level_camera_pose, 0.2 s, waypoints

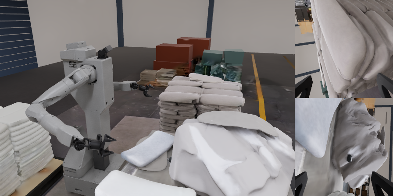R -220 784 1237, 94 25 24, 25 -97 3, 89. L 58 772 2299, 91 39 11, -39 92 -5, 89. Head 14 56. Camera 955, 0 34 94, 100 0 0
R445696559594525524525403503089 L515693825591539511461592495089 E500500

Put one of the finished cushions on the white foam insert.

R445696559594525524525403503090 L517694825591539511461592495089
